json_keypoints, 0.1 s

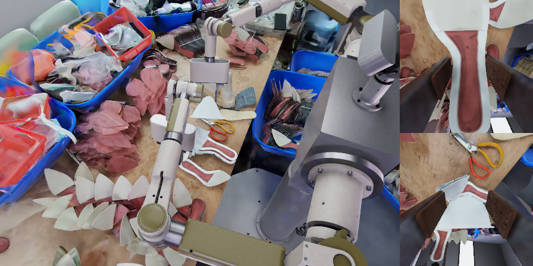R 462 -184 216, -12 32 -94, -93 -37 -1, 56. L 466 128 213, -3 20 -98, -100 -2 3, 48. Camera 175 547 1073, 24 -53 -81, -91 -41 0
{"right": {"points": [476.5, -222.4, 328.5, 497.4, -169.9, 216.0, 426.5, -197.8, 215.6]}, "left": {"points": [469.5, 104.4, 330.9, 431.5, 127.0, 214.2, 499.8, 128.6, 212.3]}}

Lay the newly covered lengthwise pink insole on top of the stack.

{"right": {"points": [477.6, -209.6, 327.5, 487.8, -161.8, 215.0, 439.6, -179.9, 214.7]}, "left": {"points": [469.5, 104.5, 330.8, 443.0, 127.3, 213.8, 488.4, 128.4, 212.6]}}
